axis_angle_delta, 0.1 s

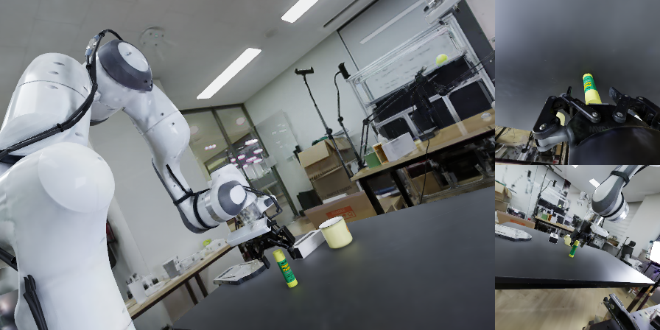R 544 175 76, 20 5 -98, -32 95 -2, 85. Camera -72 -465 333, 72 69 7, 64 -63 -44

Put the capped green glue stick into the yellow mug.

position: 0.2 0.2 -0.3; rotation: 0.82 -0.10 -0.57 1.6
